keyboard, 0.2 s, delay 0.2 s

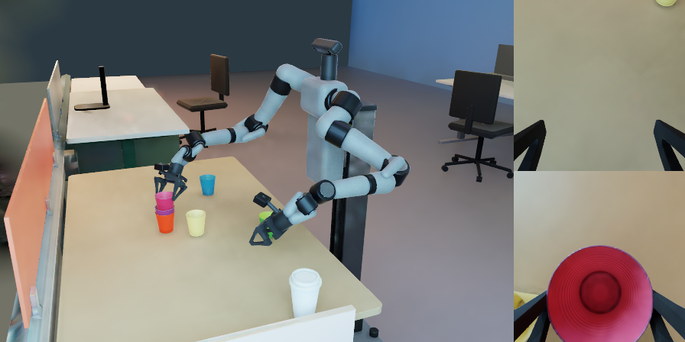R -355 716 1673, -28 78 -56, -89 1 46, 76. L 8 692 1302, -66 67 34, 45 0 89, 89. Base. Camera 863, 0 34 94, 100 0 0

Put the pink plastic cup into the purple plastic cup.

R> d1 f8 s1 z14
